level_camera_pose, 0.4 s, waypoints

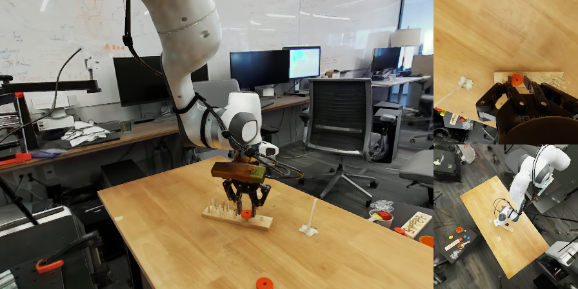R 66 421 676, 0 100 0, -90 0 43, 36. Camera 467, -2 30 95, 100 5 0
R517605419500600500410500543036

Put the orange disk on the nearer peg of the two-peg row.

R517607419500600500410500543000
